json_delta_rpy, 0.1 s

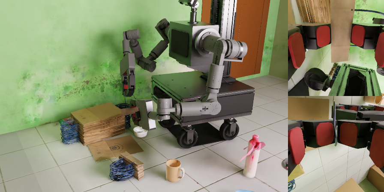R 423 -39 329, 13 57 -81, -11 82 56, 1. L 409 1 241, 7 -95 -30, -1 -30 95, 16. Camera 933 1683 994, -32 -89 -34, -94 34 0

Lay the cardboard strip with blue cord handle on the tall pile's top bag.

{"right": {"position": {"x": -0.9, "y": -1.5, "z": 2.1}, "grip": 0.00}, "left": {"position": {"x": -0.5, "y": 4.6, "z": 0.3}, "grip": 0.46}}
